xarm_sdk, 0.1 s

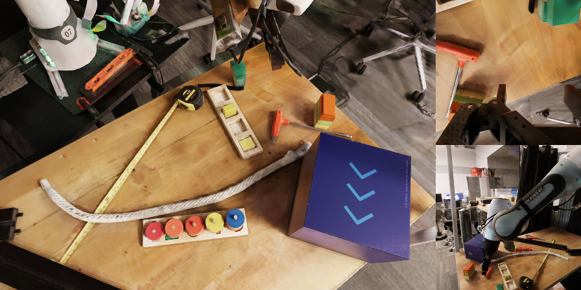R 551 243 130, 13 21 -97, -74 67 4, 63. Camera 765 -190 602, -30 34 -89, 75 66 0
arm.set_servo_cartesian([550.9, 243.3, 130.0, 177.4, 14.0, -132.6])
arm.set_gripper_position(660)

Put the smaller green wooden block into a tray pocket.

arm.set_servo_cartesian([502.8, 225.6, 130.2, 179.8, 6.9, -128.2])
arm.set_gripper_position(659)
